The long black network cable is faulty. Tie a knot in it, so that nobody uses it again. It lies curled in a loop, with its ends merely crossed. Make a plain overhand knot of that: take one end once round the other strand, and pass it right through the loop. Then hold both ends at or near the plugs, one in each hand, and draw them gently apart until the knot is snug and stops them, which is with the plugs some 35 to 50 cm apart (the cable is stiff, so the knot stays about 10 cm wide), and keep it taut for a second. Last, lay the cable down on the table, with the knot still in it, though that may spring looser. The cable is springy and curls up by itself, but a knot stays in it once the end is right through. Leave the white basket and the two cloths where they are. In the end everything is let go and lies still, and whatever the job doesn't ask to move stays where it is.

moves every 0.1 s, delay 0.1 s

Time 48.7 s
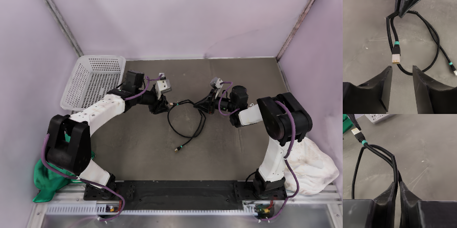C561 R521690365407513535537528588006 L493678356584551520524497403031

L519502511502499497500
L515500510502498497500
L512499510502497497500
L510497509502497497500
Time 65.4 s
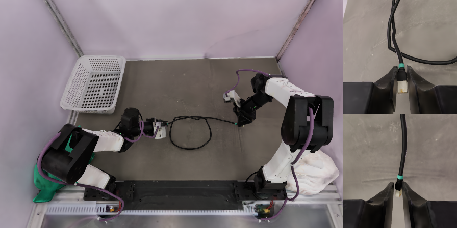C561 R570700344450586489523526594013 L490695342588534533509556418013

R512492504502489505490 L496501505508497501490
R512492501502494503490 L495502506506497501490
R512491502502497502490 L494504506504497501490
R513492504 L491505506503497501490
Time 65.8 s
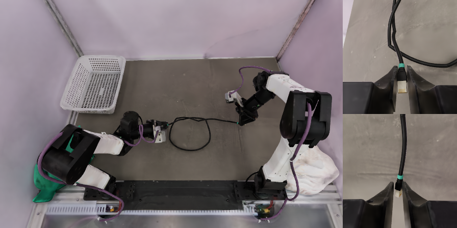C561 R572699344448584483511526596013 L490695341589531534508561421013

R513494504 L489506506502497501490
R515495504 L486507506502496502490
R514495504 L488507506501496502490
R514495505 L490507506501496502490
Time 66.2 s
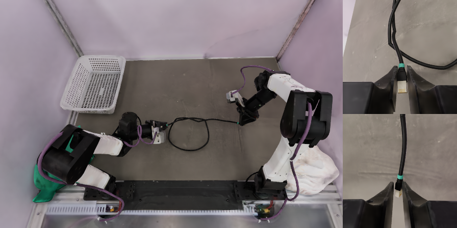C561 R572699344446582482509527596013 L489695340589530533508562422013

R514495506503501498490 L491505508501496502490
R514495507503501498490 L491505508501496502490
R514495507503501498490 L491506508501496502490
R513496506502501498490 L491506508501495502490
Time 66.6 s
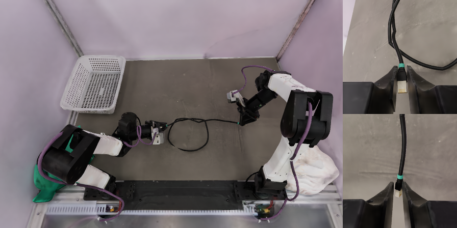C561 R572698344445582482508526596012 L489695340590530532507562422013

R511498504502501497490 L491506508500495502490
R509500502501500497490 L491508507499495502490
R509502502501500496490 L491510506498495503490
R509502502501500496490 L491509506498495503490
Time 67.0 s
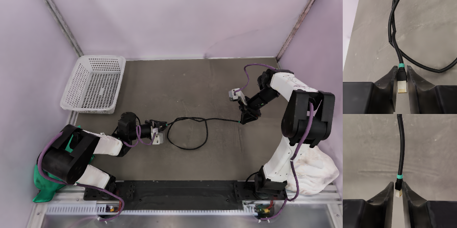C561 R573697345444581483509526596012 L489694340590529533508564423013

R509502502501500496490 L491510506498495503490
R509502502501500496490 L491510506498495503490
R509502502501500496490 L492510506498495503490
R509502502501500496490 L492510506498495503490
R509502502501500496490 L492510506498495503490
R509502502501500496490 L492510506498495503490
R509502502501500496490 L492509505498495502490
R509502502501500496490 L492509505498495502490
R509502502501500496490 L492509505498495502490
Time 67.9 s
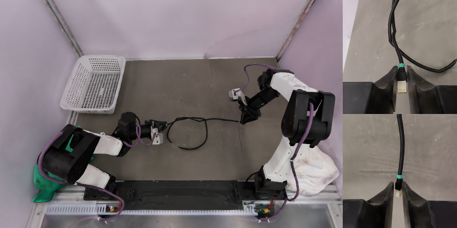C561 R573697345444581483509526596012 L489694340590529533507564423013

R509502502501500496490 L492509505498495502490
R509502502501500496490 L492508505498495502490
R509502502501500496490 L492508505498495502490
R509502502501500496490 L492508505497495502490
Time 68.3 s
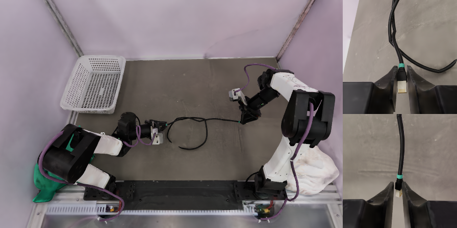C561 R573697345444581483509526596012 L489694341590529533508564424013

R509502502501500496490 L492508505497495502490
R509502502501500496490 L493508505497495502490
R509502502501500496490 L493508505498495503490
R509502502501500496490 L492508505498495503490
R509500502505500496490 L492506504490495503490
R509497502509500496490 L492504503481495503490
R509495503513500496490 L492501503474495503490
R508493502517501496490 L493498503470496502490
R508491503519501496490 L493502498466496502490
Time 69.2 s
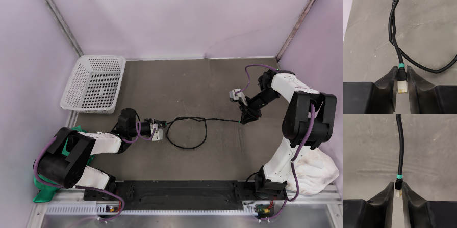C561 R573696345444582487509521597012 L489693341590532530507556418013

R507493504519500496490 L493505494464496503490
R507494505518500497490 L493505492462496503490
R506495505518500497490 L492503491462496503490
R505494505519500498490 L492503490462497504490
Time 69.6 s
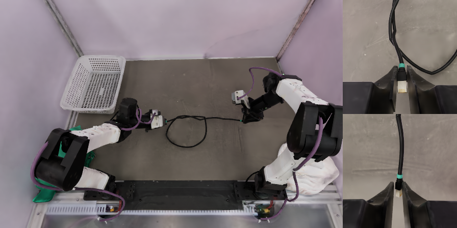C561 R574693345445583499509507599012 L489690342590539521507535406013

R505493506519500497490 L492506488461497504490
R505492507520500497490 L492508486460497504490
R505493507519501498490 L492507485459497504490
R504493507520501498490 L492505484459497504490
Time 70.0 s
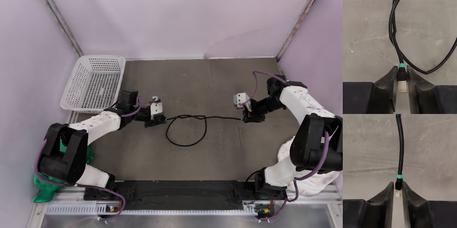C561 R574691344445583511509493599012 L489688343589543511507509401013

R504492508520501498490 L492502484460498504490
R504494509516500498490 L492504484468498504490
R503495510512500498490 L493505484475498504490
R503498510509500499490 L493506484482498504490
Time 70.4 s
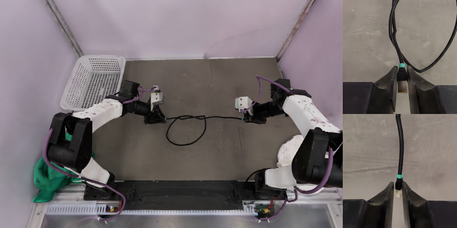C561 R574689344445581522510480598012 L488687343589545500507485401013

R503500508507500499490 L494505487486497503490
R503500507506500499490 L495504491488497503490
R502500507506500499490 L496503493489498503490
R501499506506500499490 L496503493491498503490
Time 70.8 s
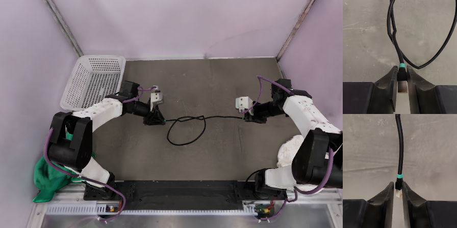C561 R575689345446581523510478597012 L487688341588547498509479403013

R501498505505500499490 L497502494493499502490
R500498504503500499490 L499501494496500501490
R497498501 L502499496
R495500499 L504498499
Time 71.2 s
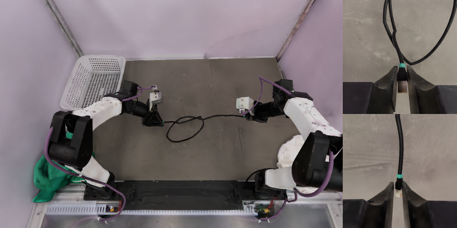C561 R577689347448581528510473596012 L485689340587549496512471405013

R494500498 L504498500
R494500498 L504497501
R494500498 L504498500
R495500498 L504498500
R496500498 L504498501
R497500498 L504498501
R497500498 L503498501
R497500498 L502498501
R497500498 L502498501
R501500498 L499498501
R504500499 L497498501
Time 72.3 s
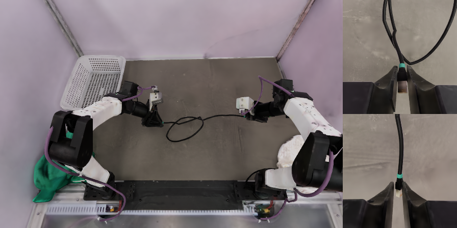C561 R577689347449581529510473596012 L485689339587549496512470405013

R506500499 L495498500
R507500499 L494498499
R510500501 L492498499
R512499503 L490498498
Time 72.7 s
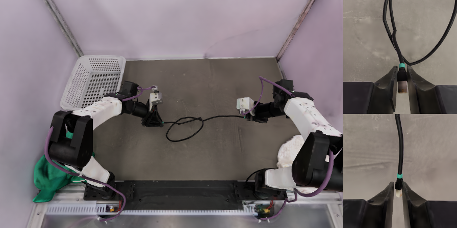C561 R577689346448581527510474596012 L485689339587549495511471405013

R511498504 L490498498
R509496506 L491500498
R508495507 L492500497
R507495508 L493499498
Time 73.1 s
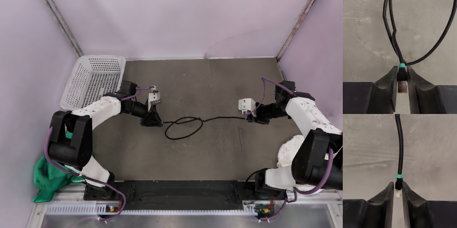C561 R578690345447581526510476597012 L484689339587548495510472405013

R507495508 L494499498
R507495508 L494499498
R506496507 L495499499
R503498504 L497499498
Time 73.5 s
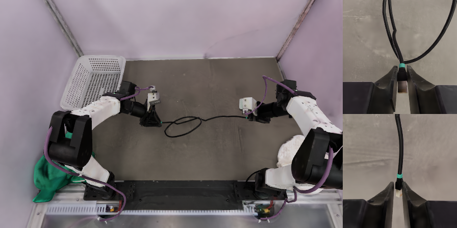C561 R579689346447581527510475596012 L483689339587549495511471405013

L499499499
L501498499
L501498500
L502498500
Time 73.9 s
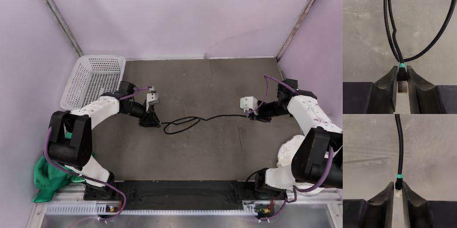C561 R580689347448581528510474596012 L482689339587549495511470405013

L502498500
L502498500
L501498501
L501498501
L501498501
L501498500
R503500500 L499498500
R506500500 L496498500
R508500500 L494498500
R510500500 L492498500
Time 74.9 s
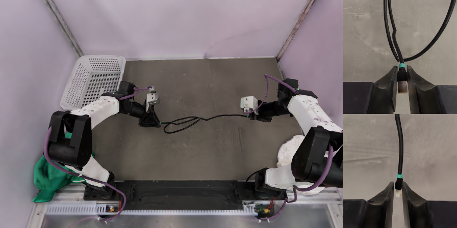C561 R581689347448581527510474596012 L482689339587549495511471405013

R509500499 L491498499
R508500499 L491498498
R505500498 L493499498
R504499499 L494500498
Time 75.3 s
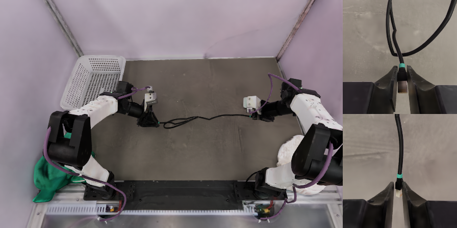C561 R584689347448581527510474596012 L481688339588548495510471405013

R502499499 L495500499
R502499500 L496500499
R502499500 L496500499
R502499500 L496500500
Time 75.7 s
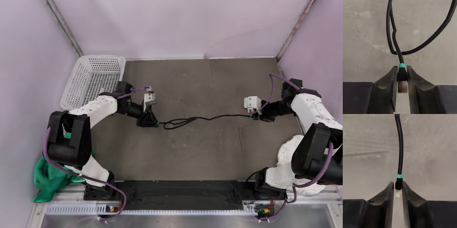C561 R584689347447581527510474596012 L480688339588548495510472405013

L497500500
L497500500
hold
hold
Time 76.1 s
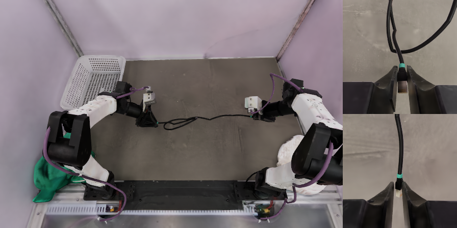C561 R584689347447580527510474596012 L479688339588548495510471405013

R504500501 L497500500
R507500501 L495500500
R508500501 L493500500
R510501501 L492501499
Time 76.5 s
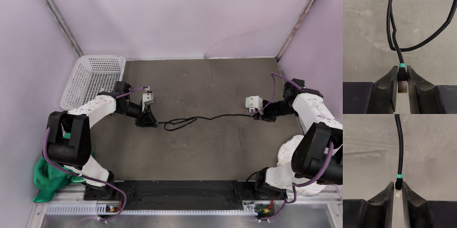C561 R585689347446580527510474596012 L479688339588548495510472405013

R511501501 L491502498
R514501502 L490504498
R513501502501500497490 L491504498499499503490
R512501503501501496490 L492506499498499503490
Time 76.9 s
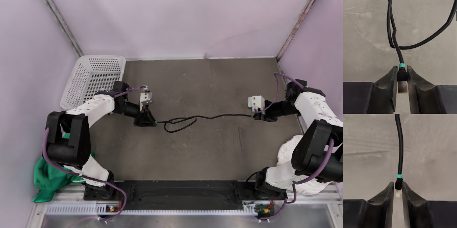C561 R585688347443578526510475596012 L478687339589545495509473404013

R512502504501501495490 L492507499498499504490
R512502504501501495490 L492507499498498504490
R512502504501501495490 L493508499498498504490
R512502504501502494490 L493509499498498504490
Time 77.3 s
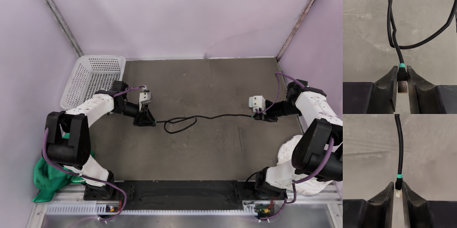C561 R585688346442577526510475596012 L478686339589545495508473404013

R512502504501502494490 L493509499498498504490
R511502504501502495490 L494509499498498504490
R511502504502502495490 L494508498498498504490
R511502504501502495490 L494508498498498504490
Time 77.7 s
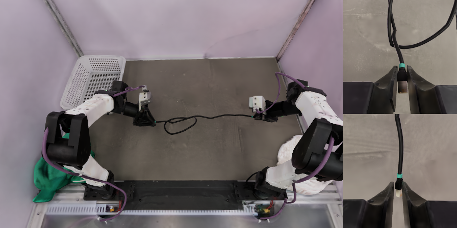C561 R585688346442577526510475596012 L477686339589545495508473404013

R511502504501502495490 L495508498498498504490
R511502504501502495490 L495508498498498504490
R511501504502501495490 L495508498498499504490
R510501504502501495490 L495508498498499504490
R510501504501502495490 L495508498498498504490
R510502504501502495490 L495508498498498504490
R511502504501502495490 L495507498498498504490
R510502504501502495490 L495508498498498504490
R510502504501502495490 L495507498498499504490
R510501504501501495490 L495507498498499503490
R510502504501501495490 L495507498498499504490
R510502504501501495490 L495507498498499504490
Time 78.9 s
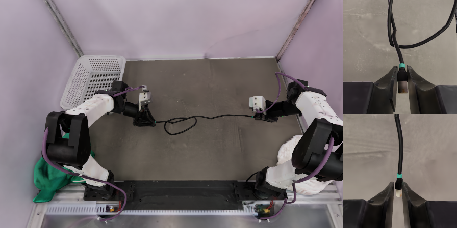C561 R586688346442577526510475596012 L477686339589545495508473404013

R510502504501502495490 L495507498498499504490
R510502504501502495490 L495507499498498503490
R510502504501502495490 L495507499498499503490
R510502504501501495490 L495507499498499503490
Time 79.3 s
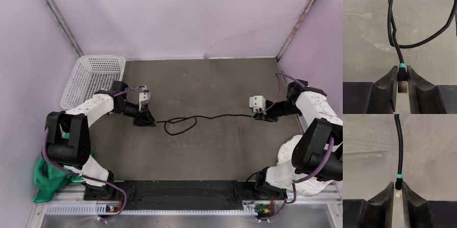C561 R586688346442577526510475596012 L477686339589545495508473404013

R510502504501501495490 L495507499498499503490
R510502504501501495490 L495507499498498503490
R510502504501502495490 L495507499498498503490
R510502504501502495490 L495507499498498503490
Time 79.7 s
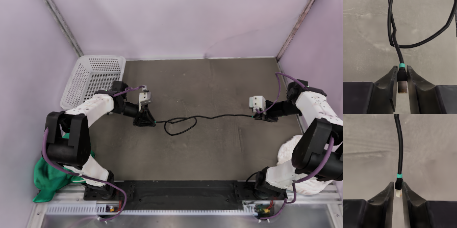C561 R586688346442577526510475596012 L477686339589545495508473404013

R510502504501502495490 L495507499498498503490
R503512503497502493490 L497517499502498503490
R496522501493502491490 L500528500506498502490
R490531500489502489490 L501536500510498502490
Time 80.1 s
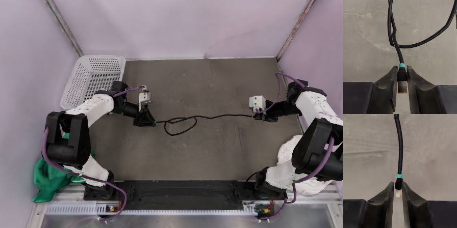C561 R585689347443578525510476597012 L477687338589545495508474404013

R485536497486502489490 L503537502512498502490
R484538493484503490490 L506530507516499500490
R482537489482504491490 L509525509518499499490
R481533486481504493490 L511520509519500497490
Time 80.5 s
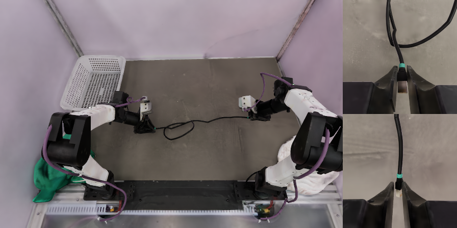C561 R583696349452586518507483598012 L476699336588548501511481403013

R480529484481504494490 L513515509519501497490
R482520484485503497490 L513506509516502496490
R481514486490501499490 L515502509512503495490
R481510488493500502490 L516501507509503495490
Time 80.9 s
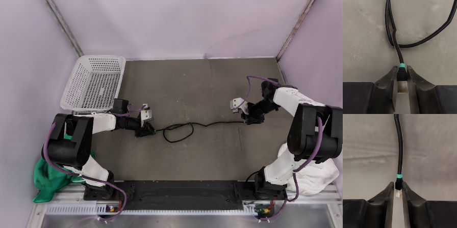C561 R582704348461592508510495599012 L475705338587549509514493401013

R479509488494499503490 L516502502506504495490
R477511485494499504490 L515506498503504495490
R475512483493498505490 L515507496502504495490
R474513481493498506490 L515507495501504495490
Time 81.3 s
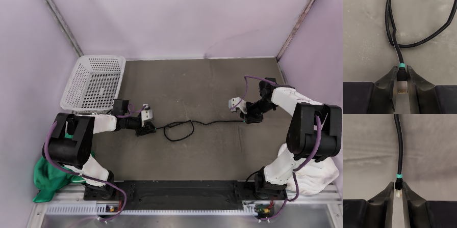C561 R582705350465593510512493599012 L475706340587548512515498401013

R473515478491498506490 L515507494501505496490
R472517475490498507490 L516508493500505496490
R472516474490497507490 L515508492500505496490
R472514473490497508490 L514507491499505497490
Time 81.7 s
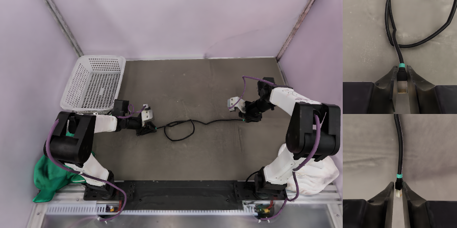C561 R582706352466593512513491599012 L476707341587547513515500401013

R472511472490497508490 L514507490499505497490
R472510472490497508490 L513507489498505497490
R472511472490496508490 L513507490498504497490
R472510472490496509490 L512506489498504497490
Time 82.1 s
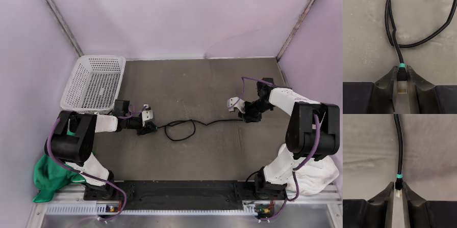C561 R582707352467594512513492599012 L477707342588546513514501401013

R475508475491497509490 L509504489497503498490
R480504481493498508490 L506501492497502498490
R485501487495499507490 L503500493497502498490
R490499493497499506490 L501500495497501499490
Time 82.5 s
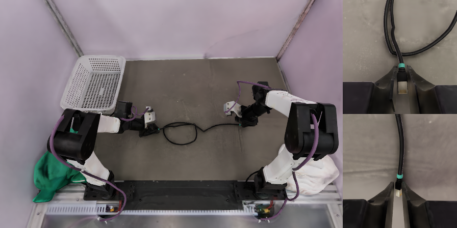C561 R577710347464593506511498599011 L479709340588546511512501401013

R494498498499500504490 L501499495
R498498501 L500499496
R500499503 L500499496
R501499503 L500499497
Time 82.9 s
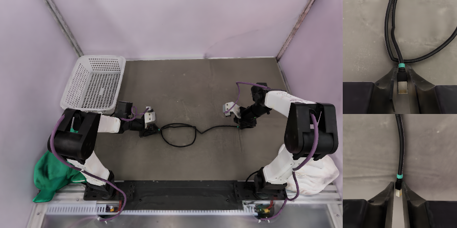C561 R575710345460592503510501599011 L479709340589545510512500401013

R502499504
R503499503
R503499504
R503499503
R503500503
R502500503
R502500503
R502499503
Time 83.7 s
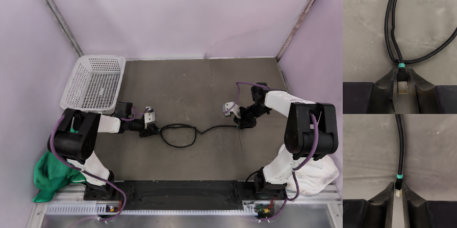C561 R574709345459591503510501599011 L479709339589545510511498401013

R502500503
R502500502
R501499502 L500499502
L500499502
L500499502
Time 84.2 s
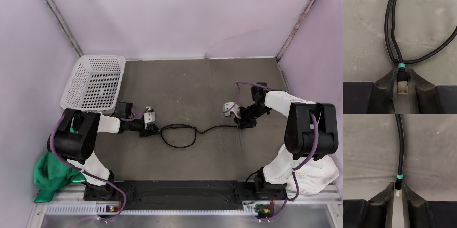C561 R574709345459591503510501599011 L479709339589545509511498401013

R502499501 L500499502
R502500501 L500499502
R501500501 L500499502
hold
R501500501500500500529
R502500501500500499529
R501500501500500500525
L499500502
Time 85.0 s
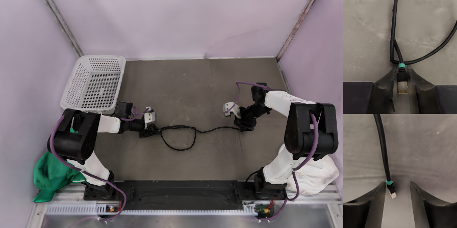C561 R574709345459591503510501599038 L480709339589545509511498401013

L499500502
L499499503
L499499503
R503485500 L499499503
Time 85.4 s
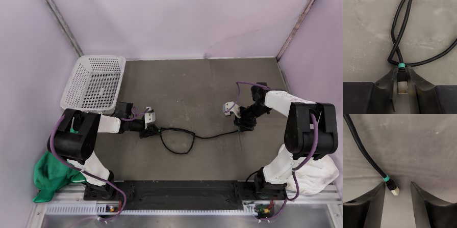C561 R574709345459591503510501599039 L480709338589545509511497401013

R505470500 L499499503
R508457500 L499499503
R511451496 L499499503
R512449492 L499499502
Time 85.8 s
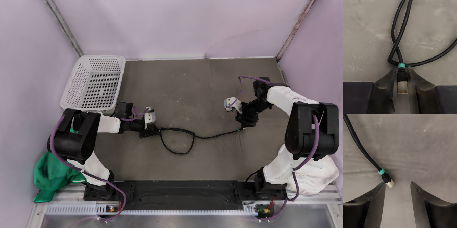C561 R576703348460591505510500599039 L480709338589545509511497401013

R513450490 L500499502
R509465488
R504479486497499500500
R500491484497499500500 L500499502
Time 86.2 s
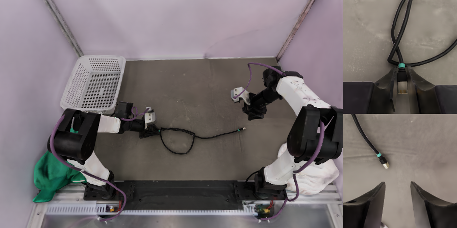C561 R579690350460591506511498599039 L480709338589545509511497401013

R500494487 L500500502
R500493490 L500499502
R500493492 L500499502
R500495493
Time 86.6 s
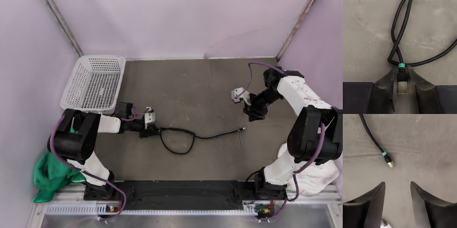C561 R579689348460591504511500599039 L480709338589545509511497401013

R500498494
R500502496
R500504497
R500504497
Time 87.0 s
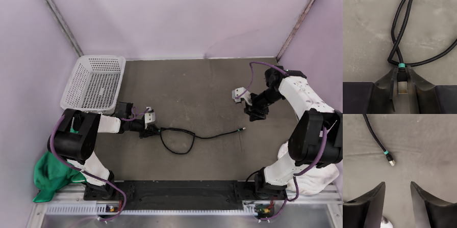C561 R579687347460591505510499599039 L480709338589545509511497401013

R500504498
R500503498
hold
hold
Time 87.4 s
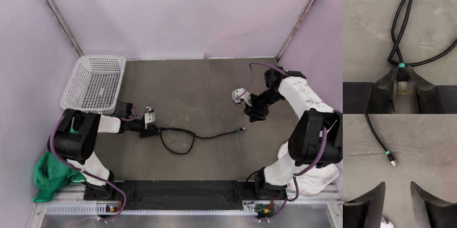C561 R579688346460591504510500599039 L480709338589545509511497401013

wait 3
L500500501501500500524
L500500501501500500524
L500500501501500500521
hold
hold
